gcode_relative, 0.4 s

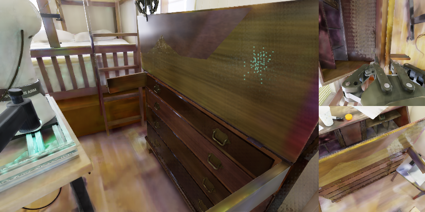R 635 117 316, 9 -6 -99, -97 23 -10, 28. Camera 35 -673 296, 57 67 -47, 76 -65 0

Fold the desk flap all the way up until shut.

G91 G1 X-0.4 Y0.2 Z-0.1 A-0.1 B-0.1 C0.0 S27.6
